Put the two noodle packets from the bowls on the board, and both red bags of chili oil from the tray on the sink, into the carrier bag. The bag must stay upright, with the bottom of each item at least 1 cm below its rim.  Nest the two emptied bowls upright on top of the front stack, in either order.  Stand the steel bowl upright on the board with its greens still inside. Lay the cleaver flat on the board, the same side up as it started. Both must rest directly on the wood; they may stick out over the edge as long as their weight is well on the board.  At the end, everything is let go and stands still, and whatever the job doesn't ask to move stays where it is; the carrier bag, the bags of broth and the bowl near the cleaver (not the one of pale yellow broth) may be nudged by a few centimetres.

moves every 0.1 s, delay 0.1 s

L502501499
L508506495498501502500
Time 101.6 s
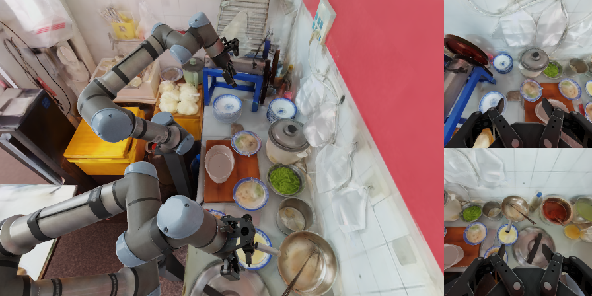C554 R513673282545589496499496400087 L515669466549587499499499400088

L517513489497503504500
L528522480495504507500
L539532468494506510500
L549543454494507513500
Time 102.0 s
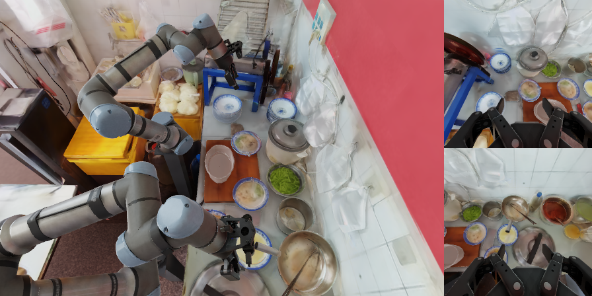C554 R513673282545589496499496400087 L519672463547588496497497400088

L556555438494509515500
L560568420495510517500
L559579401497511519500
L544564418499508515500
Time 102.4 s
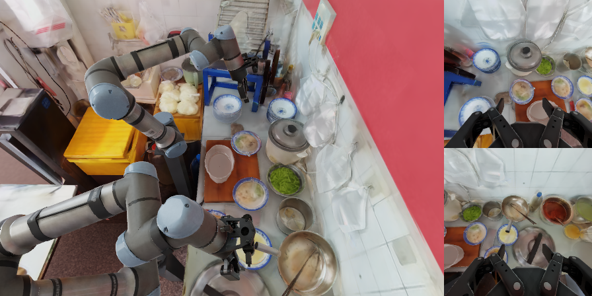C554 R513673282545589496499496400087 L532684450535593488491491401088

L539572404501508515500
L531580391503509515500
L522565411503507512500
L514576396505508513500
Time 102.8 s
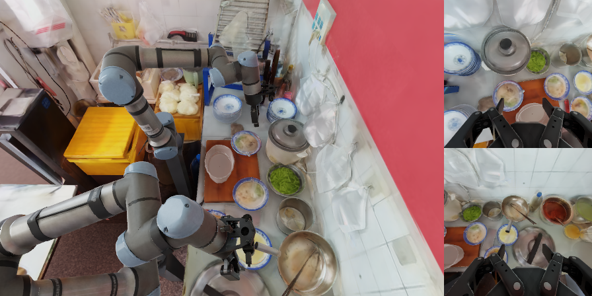C554 R513673282545589496499496400087 L542702427521597486485489402088

L504584386506508513500
L500567407506507510500
L491575398507507509500
L482578396508508508500
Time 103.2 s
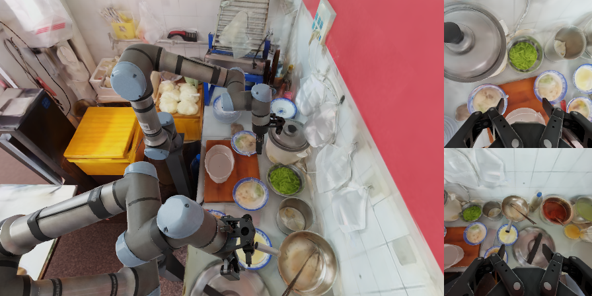C554 R513673282545589496499496400087 L544720402510599489480491403088

L483562418507506506500
L476564417507506506500
L473561423507506505500
L472557430507505504500
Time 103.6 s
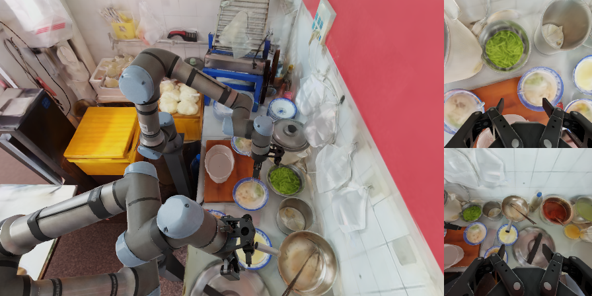C554 R513673282545589496499496400087 L540737381503600494475495403088

L476546444506504503500
L483531462504503501500
L489518478502502501500
L495509488
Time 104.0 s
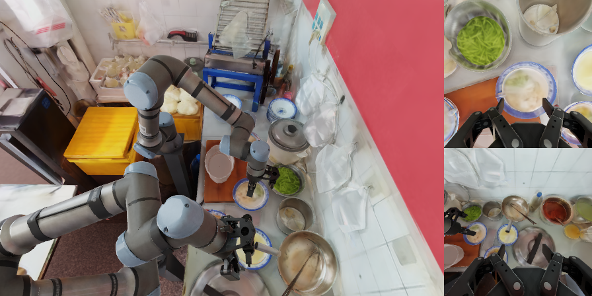C554 R513673282545589496499496400087 L534748367500600499471499404088

L498504494
L499502497
hold
hold
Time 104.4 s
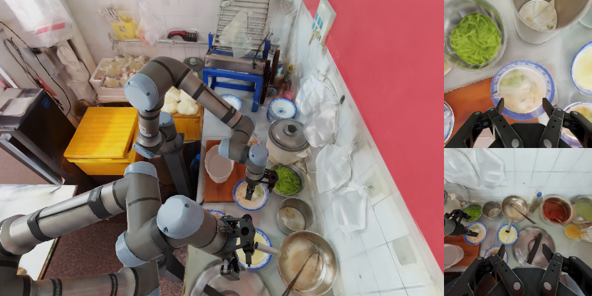C554 R513673282545589496499496400087 L533750365500600500470500404088

hold
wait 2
L501505500500498500489
L502511501500496500489
L502517501500495500489
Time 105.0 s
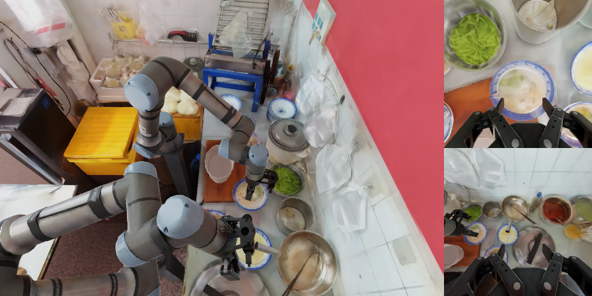C554 R513673282545589496499496400087 L533750364500600500471500404088

L501522501500496500490
L500524502500497500500
L500525502
L500521502
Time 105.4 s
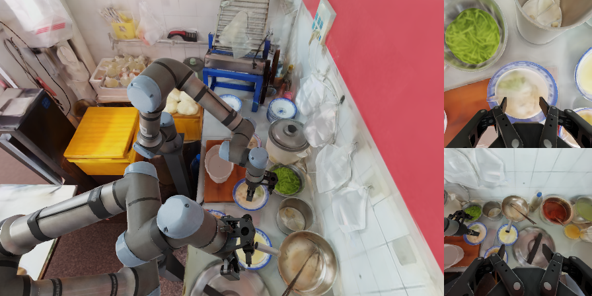C554 R513673282545589496499496400087 L534755364500600500474500403077

L500517501
L499512501
L499508501
L499505501501500500460
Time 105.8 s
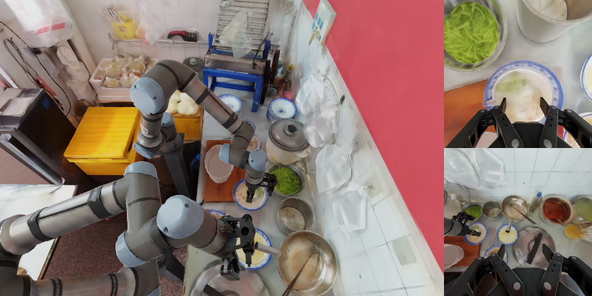C554 R513673282545589496499496400087 L534759364500600499474500403077

L499503501501500500460
L499502501501500500460
L499501501
L499501501500500500460
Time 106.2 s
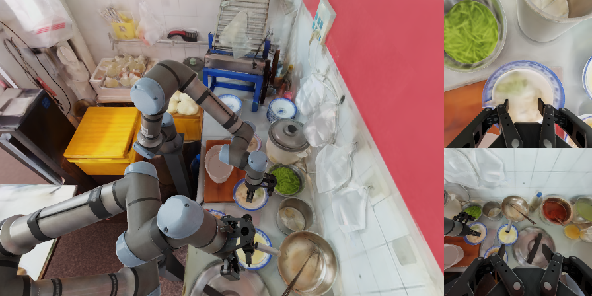C554 R513673282545589496499496400087 L534760364501600500475500403060

L499501501500500500460
L499501501500500501460
L499501501500500501460
hold
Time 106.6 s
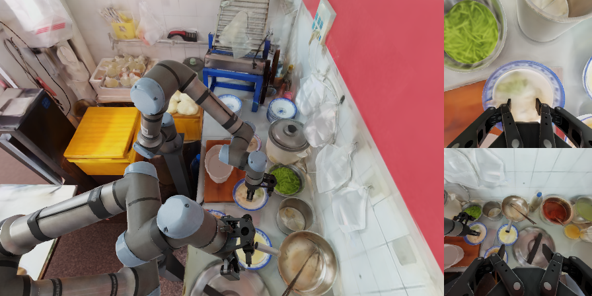C554 R513673282545589496499496400087 L534760364500600500475500403055

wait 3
L500491501
L500481500
L495465505
L491449509
L481444519
L472443527
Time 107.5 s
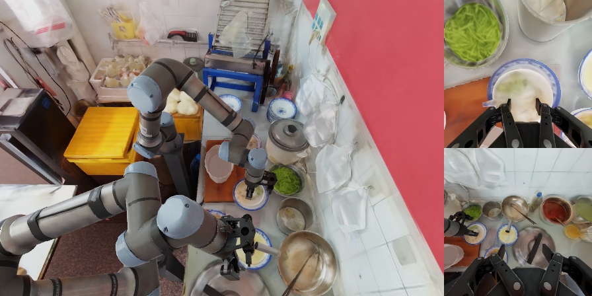C554 R513673282545589496499496400087 L532754366499600501475500403055

L476456524
L481471518
L489483511
L495491505
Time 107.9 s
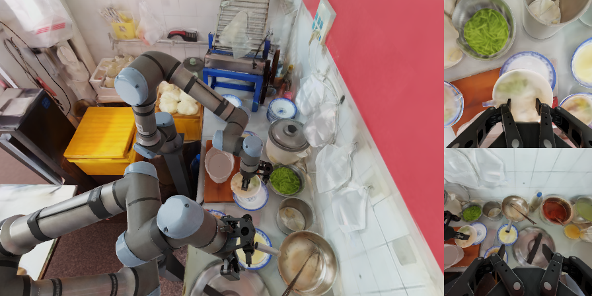C554 R513673282545589496499496400087 L527743371500600500475500403055

L498495503
L499497501
hold
hold
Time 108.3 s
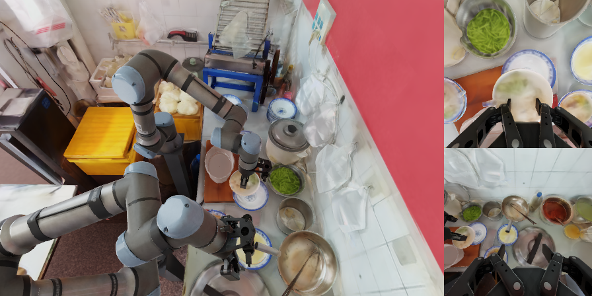C554 R513673282545589496499496400087 L526741372500600500475500403055

hold
hold
hold
hold
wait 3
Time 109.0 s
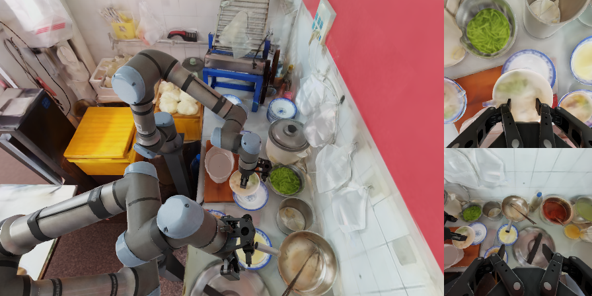C554 R513673282545589496499496400087 L526741372500600500474500403055

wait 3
L494497508500498500490
L478494528500495500490
L454491553500489500490
L429493575500485500490
L412499585500481500490
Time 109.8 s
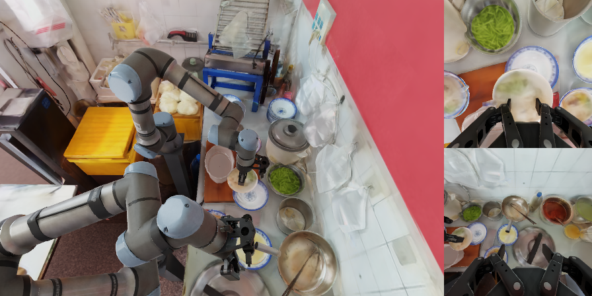C554 R513673282545589496499496400087 L521740378500600500478500402055

L408507582500481500490
L420511565500484500490
L443511544500489500490
L465509526500493500490
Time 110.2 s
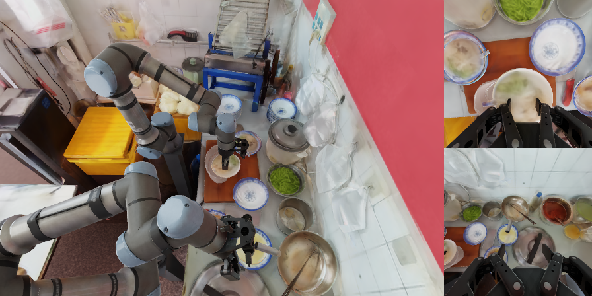C554 R513673282545589496499496400087 L501740397500600500493500400055

L481506513500496500490
L490503507
L495502503
L497501502
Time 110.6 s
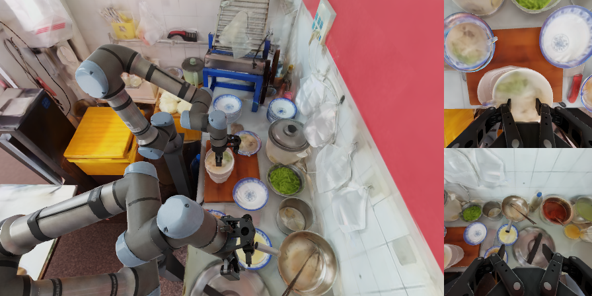C554 R513673282545589496499496400087 L495741401501600500497500400055

L498501501
hold
hold
hold
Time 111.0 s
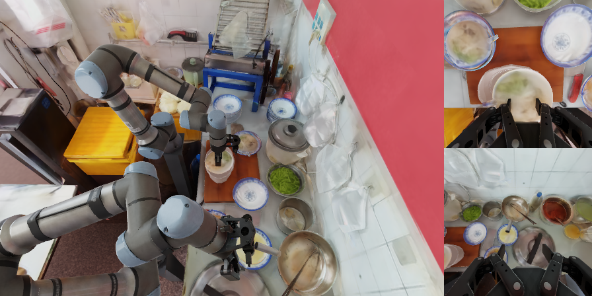C554 R513673282545589496499496400087 L494742402500600500498500400055

hold
L501506500
L501512500
L501518500
L501516500
L500518500
L500519500
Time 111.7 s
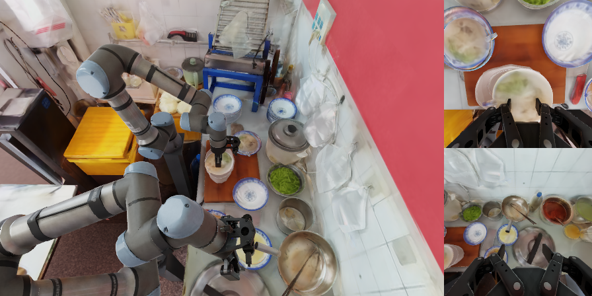C554 R513673282545589496499496400087 L495745402500600500498500400055

L500522500
L500518500
L500520500
L500520500
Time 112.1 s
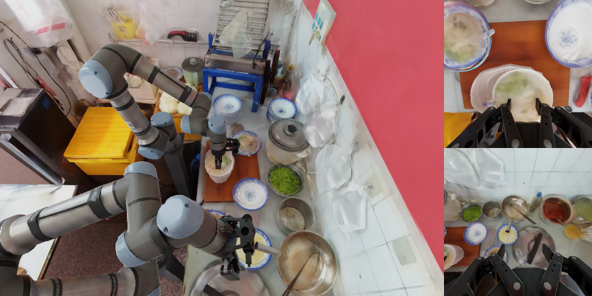C554 R513673282545589496499496400087 L494750402500600500498500400055

L500522500
L500518500
L500519500
L501520500
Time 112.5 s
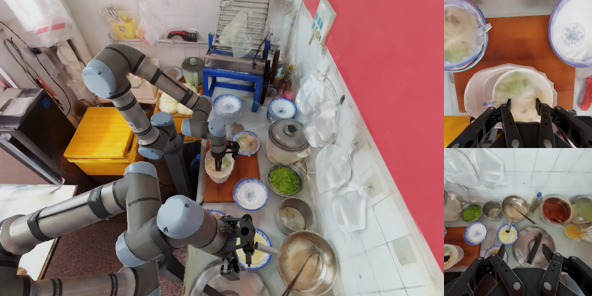C554 R513673282545589496499496400087 L494754402500600500498500400055

L501522500
L501518500
L500515500
L500512500
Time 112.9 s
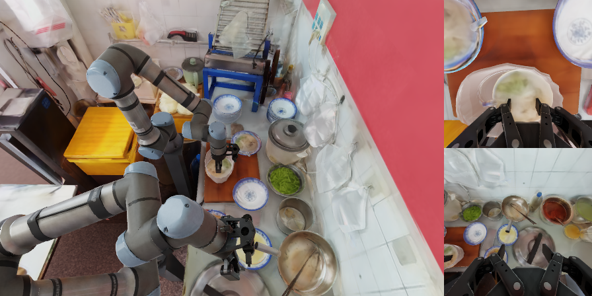C554 R513673282545589496499496400087 L495759402500600500498500400055

L500508500
L500506500
L500504500500501500514
L500502500500501500514
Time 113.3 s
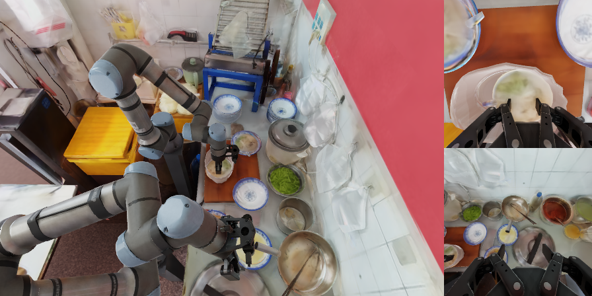C554 R513673282545589496499496400087 L494761402500600500498500400055

L500501500500501500514
L500500500500500500514
L500491500500500500513
L500482500
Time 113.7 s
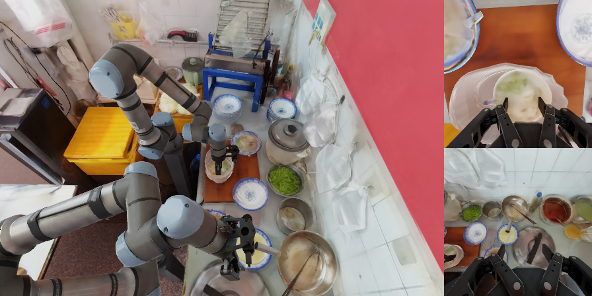C554 R513673282545589496499496400087 L494761402500600500497500400069

L501469501
L504459502
L508455508500500500508
L513453513500500500508
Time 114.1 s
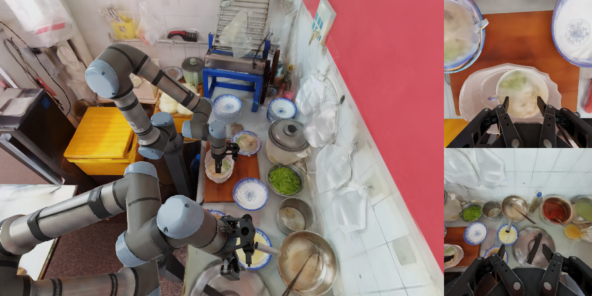C554 R513673282545589496499496400087 L495756402500600500497500400068

L511464512500500500508
L509475509500500500508
L505485506
L503492503
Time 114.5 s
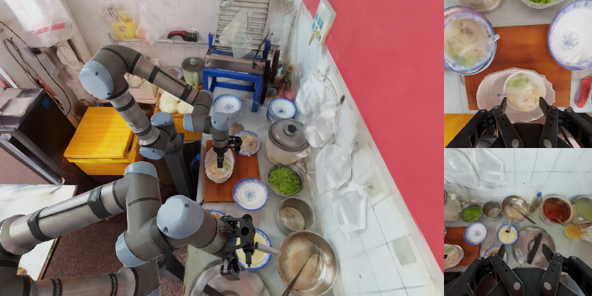C554 R513673282545589496499496400087 L497747404500600500497500400076

L502495501
L501497500
L501498500
hold
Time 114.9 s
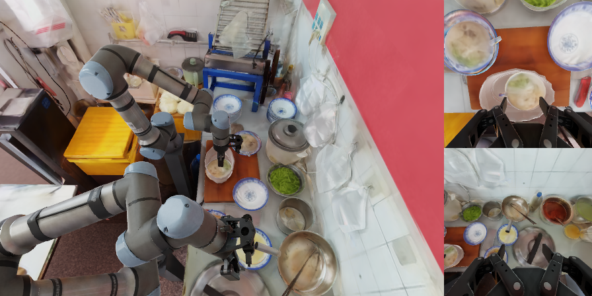C554 R513673282545589496499496400087 L498746405500600500497500400076

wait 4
L502501502
L510501507500504500500
L521501515500508500500
L533501525500513500500
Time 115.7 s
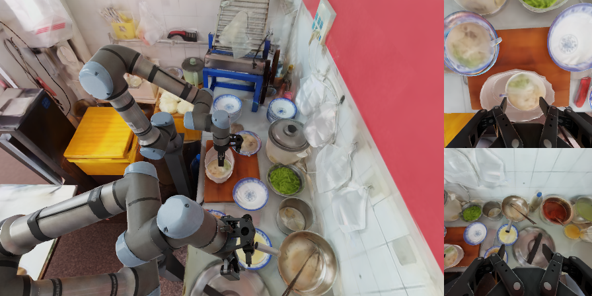C554 R513673282545589496499496400087 L498745406500600500496500400076

L545501536500517500500
L553502547500520500500
L559503557500523500500
L560505565500525500500
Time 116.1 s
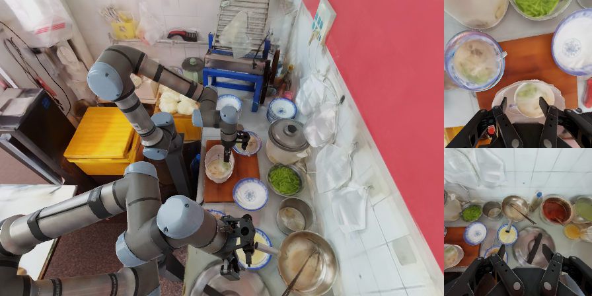C554 R513673282545589496499496400087 L508745413500600500484500401076

L559506570500525500500
L554507571500525500500
L547507567500522500500
L538506559500519500500
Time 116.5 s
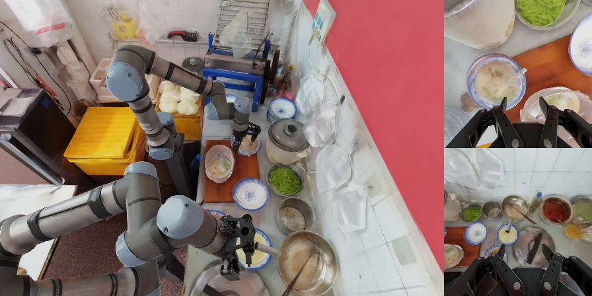C554 R513673282545589496499496400087 L524747431500600500461500408076

L527505545500514500500
L517504530500509500500
L510503518500506500500
L505502509
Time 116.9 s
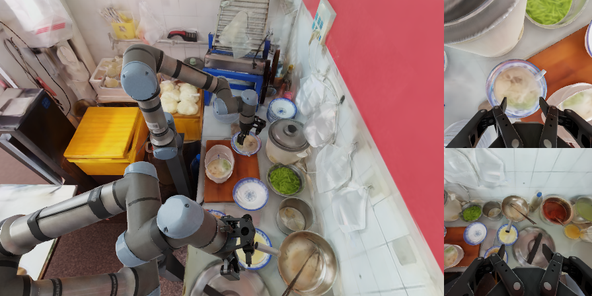C554 R513673282545589496499496400087 L530748441500600500452500412076

L503501504
L501501502
hold
hold
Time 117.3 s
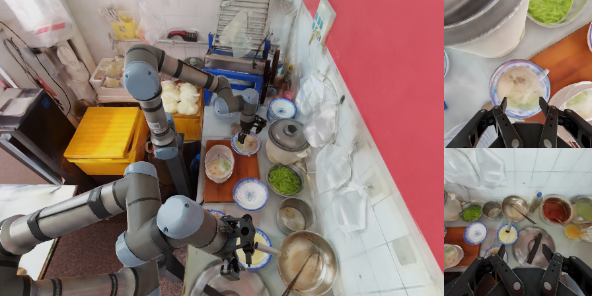C554 R513673282545589496499496400087 L531748442500600500450500413076

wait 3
L501506501
L502511502500502500500
L502517503500504500500
L502519504500505500500
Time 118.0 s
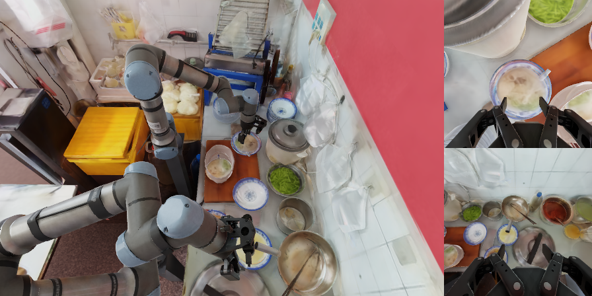C554 R513673282545589496499496400087 L531749443500600500449500414076

L501522503500504500500
L500523502
L500524501
L499522500
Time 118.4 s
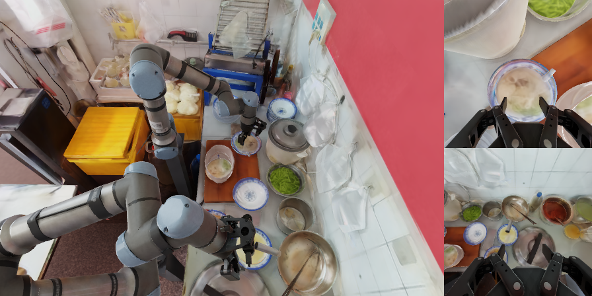C554 R513673282545589496499496400087 L532754444501600500446500416076

L499519500
L499515500
L499511500
L499507500
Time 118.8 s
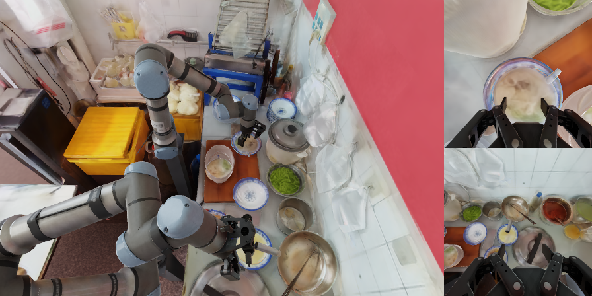C554 R513673282545589496499496400087 L532759444501600500446500416076

L499504500500500501460
L499502500500500501460
L499501500500500500460
hold
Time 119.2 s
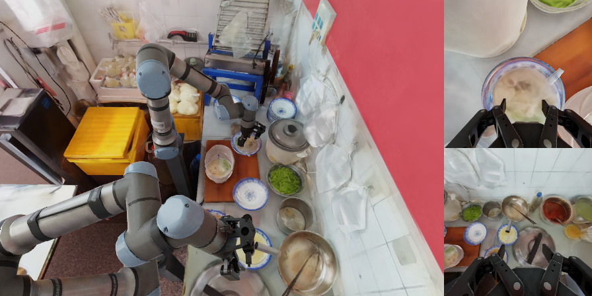C554 R513673282545589496499496400087 L532760444500600500446500416070

L500500500500500500460
L500500499500500500460
L500500499500500500460
L500500499500500500460
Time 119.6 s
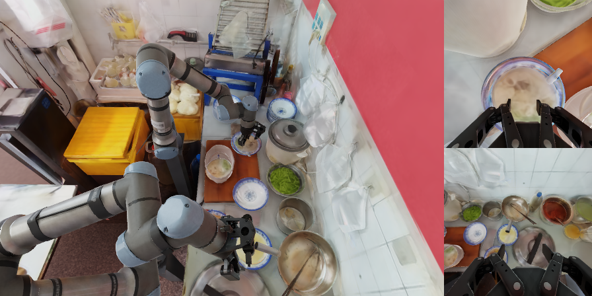C554 R513673282545589496499496400087 L532760444500600500446500416055

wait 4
L500491500
L500482500
L494465496
L489451493
L478445485
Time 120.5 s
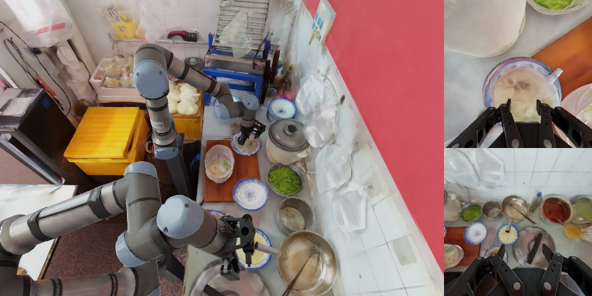C554 R513673282545589496499496400087 L531757443500600500446500416055

L468444479
L472458481
L479471486
L488484492
